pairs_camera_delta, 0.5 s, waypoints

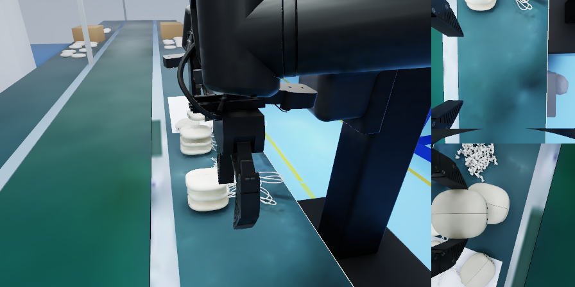R -41 -89 981, -1 88 47, -42 -43 80, 88. L 28 109 472, -1 90 44, 17 44 -88, 108. Camera 492, 1 -88 -47

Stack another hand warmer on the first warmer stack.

R: position x=-1 y=+10 z=-19 rotation rx=-0.1 ry=+8.2 rz=+3.8 grip=-15 | L: position x=+0 y=+0 z=+0 rotation rx=-0.1 ry=+0.0 rz=+0.0 grip=-1
